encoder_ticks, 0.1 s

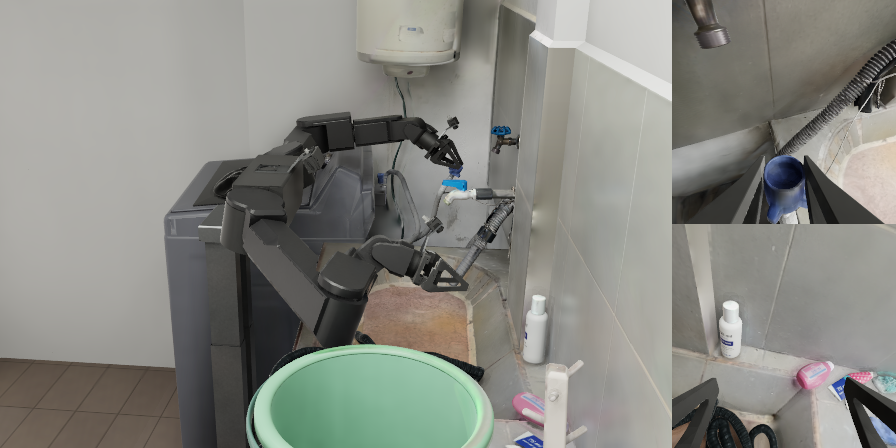R joints -79 55 99 -139 -30 -77 61, 539 -227 225, 94 -1 -34, 9 -96 27, 99. L joints 109 -89 -103 82 92 -23 -42, 561 543 260, 79 -23 -57, -27 -96 0, 29. Torso joints 32. Base. Camera 459 -1580 834, -12 93 -34, 99 12 0
1149,2674,3173,468,1708,1172,2746,99,3291,1031,879,2977,3099,1781,1571,29,32,0,0,2048

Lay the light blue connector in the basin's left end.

1149,2674,3173,468,1708,1172,2746,99,3294,1028,882,2979,3099,1766,1551,0,32,0,0,2048
